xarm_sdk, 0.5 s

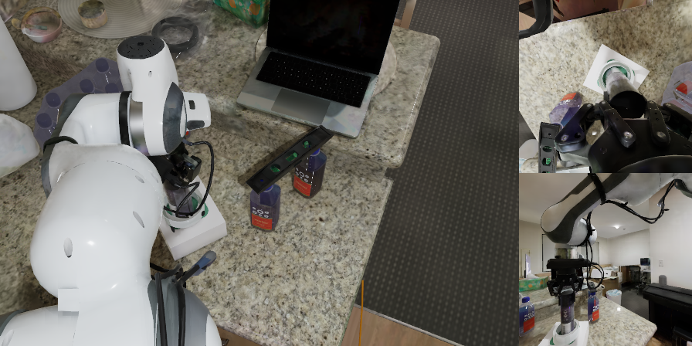R 477 196 204, 0 -1 -100, 28 96 -1, 51. Camera -10 -130 1034, 54 16 -83, 29 -96 0
arm.set_servo_cartesian([477.4, 196.3, 204.3, -179.7, 0.1, 163.7])
arm.set_gripper_position(491)

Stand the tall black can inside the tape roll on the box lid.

arm.set_servo_cartesian([478.4, 196.5, 204.4, -179.7, 0.3, 163.8])
arm.set_gripper_position(850)
